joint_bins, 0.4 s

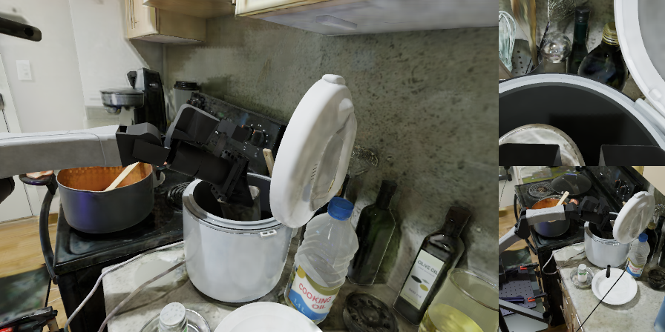R joints -14 143 148 -29 0 -6, 653 -167 154, 88 -22 -41, -20 -97 10, 4. Camera 371 -536 433, 55 74 -38, 82 -56 10

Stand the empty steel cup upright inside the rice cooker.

130 140 134 119 128 118 0
